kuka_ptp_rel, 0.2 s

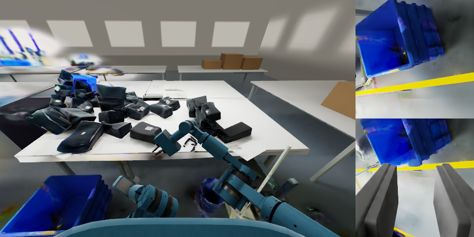R joints 155 -116 48 45 57 -72 -111, 533 138 171, 2 70 -72, -32 -67 -67, 19. L joints -89 -115 166 -114 77 142 6, 318 243 166, 40 53 -75, -23 -73 -64, 68. Torso joints 269. Base. Camera 56 2 744, 83 0 -56, 0 -100 0

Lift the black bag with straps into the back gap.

R: GRIP(17.7)
L: GRIP(68.2)
SET_base({forward 9.5, left 2.3, turn_left -0.05})
